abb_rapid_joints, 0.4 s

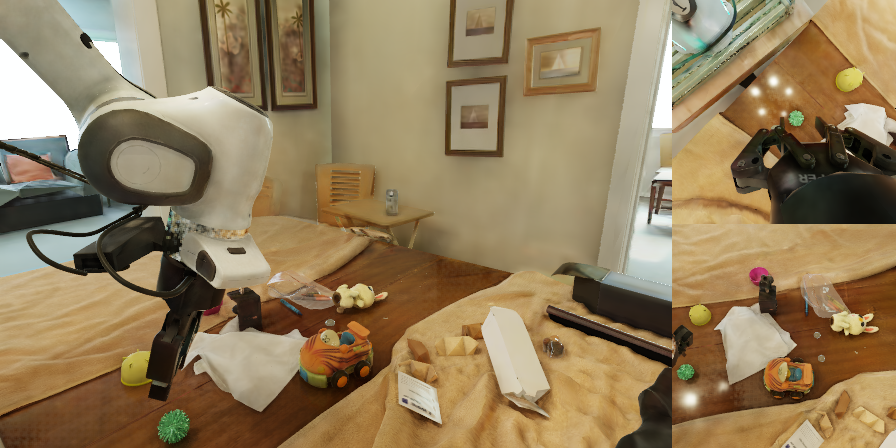R joints -6 -7 5 -153 15 129 26, 342 32 98, -25 21 -94, 63 78 1, 58. Camera 203 -447 417, 63 73 -27, 75 -66 -1
MoveAbsJ [-6.2,-6.7,4.7,-152.5,15.2,129.3,26.1], vmax, fine, tool0;
g_MoveTo 58.4;

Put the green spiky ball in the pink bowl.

MoveAbsJ [-7.0,-0.8,3.7,-150.0,17.9,130.1,25.9], vmax, fine, tool0;
g_MoveTo 58.0;
